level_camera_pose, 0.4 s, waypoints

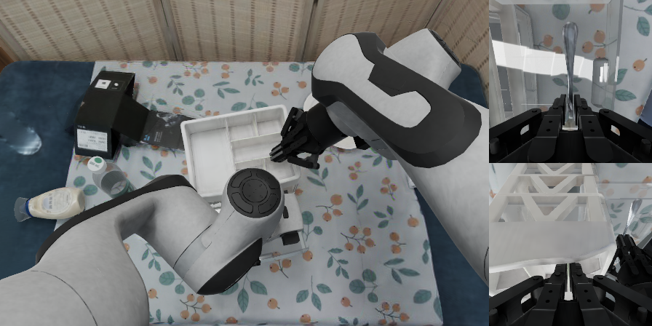R 64 634 292, -60 79 -10, 19 2 -98, 3. L -1 751 148, -3 100 1, 19 2 -98, 10. Camera 864, -1 92 39, 100 1 0
R516659323440579490519502402003 L500688287497600501519502402010

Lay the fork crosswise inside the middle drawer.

R517660322441580488519499402000 L502693288500600500520500402000
